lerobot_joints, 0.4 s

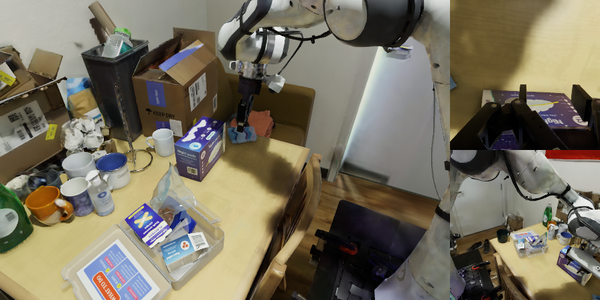R joints -5 30 -31 -103 31 120 -66, 545 -300 176, 4 23 -97, -23 95 22, 54. Camera 214 420 673, 39 -70 -60, -88 -48 0
{"j1.pos": -5.4, "j2.pos": 29.9, "j3.pos": -31.3, "j4.pos": -103.3, "j5.pos": 31.1, "j6.pos": 119.5, "j7.pos": -65.6, "grip.pos": 60}

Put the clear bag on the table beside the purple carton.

{"j1.pos": 3.1, "j2.pos": 19.0, "j3.pos": -27.8, "j4.pos": -115.6, "j5.pos": 37.6, "j6.pos": 121.5, "j7.pos": -57.3, "grip.pos": 60}
